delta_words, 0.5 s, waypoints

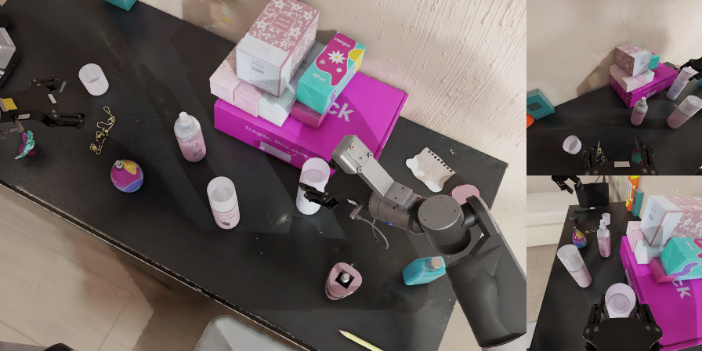R 95 864 331, -65 57 50, 61 0 79, 50. L -333 801 451, 67 60 44, 55 0 -83, 70. Camera 1030, 0 93 36, 100 0 0

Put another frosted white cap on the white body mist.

R right 2 down 4 away 1 tipaway 0 close 43
